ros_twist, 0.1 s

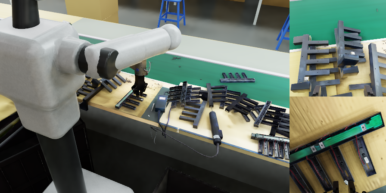R 465 -131 40, -1 2 -100, 88 -47 -2, 14. L 465 237 194, 81 -11 -58, -14 -99 -1, 70. Camera -500 -600 836, 73 33 -60, 41 -91 0

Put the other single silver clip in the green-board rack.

right_twist: {linear: {x: -0.001, y: -0.004, z: 0.000}, angular: {x: 0.04, y: 0.00, z: 0.72}}
right_gripper: {position: 0.015}
left_twist: {linear: {x: 0.000, y: 0.000, z: 0.000}, angular: {x: 0.00, y: 0.00, z: 0.00}}
left_gripper: {position: 0.070}
